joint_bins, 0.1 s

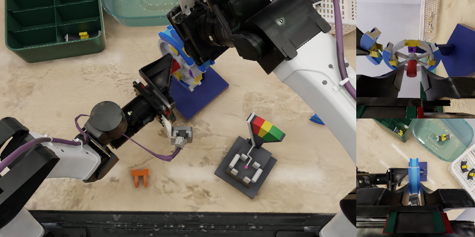R joints 39 102 112 -57 -2 -4, 346 -21 272, 50 45 -74, 68 -73 1, 30. L joints -39 103 28 75 8 90, 354 27 159, 67 -74 0, -1 -1 -100, 50. Camera -2 -2 848, 33 1 -94, 1 -100 -1

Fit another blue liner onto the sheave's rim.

128 128 128 128 128 128 48 128 128 128 128 128 128 137
